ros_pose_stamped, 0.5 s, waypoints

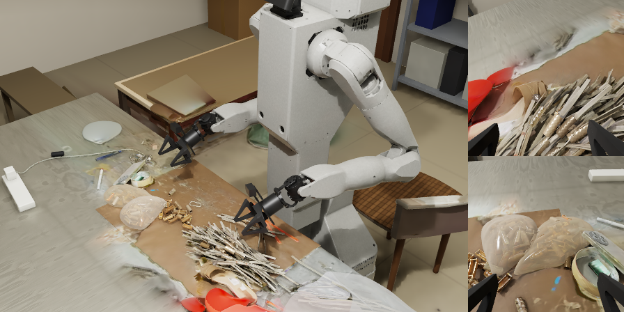R 443 -232 135, 92 3 -38, 2 -100 -3, 89. L 434 246 148, 87 -19 -46, -30 -94 -17, 77. Camera 1184 1325 1312, -46 -69 -56, -83 56 0
right_pose: {position: {x: 0.4434, y: -0.2321, z: 0.1349}, orientation: {x: -0.832, y: 0.000, z: -0.554, w: 0.018}}
right_gripper: {position: 0.0891}
left_pose: {position: {x: 0.4342, y: 0.2455, z: 0.1477}, orientation: {x: 0.836, y: -0.174, z: 0.521, w: 0.006}}
left_gripper: {position: 0.0774}

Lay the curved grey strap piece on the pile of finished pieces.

left_pose: {position: {x: 0.3992, y: 0.2358, z: 0.1271}, orientation: {x: 0.806, y: -0.436, z: 0.401, w: 0.006}}
left_gripper: {position: 0.0602}
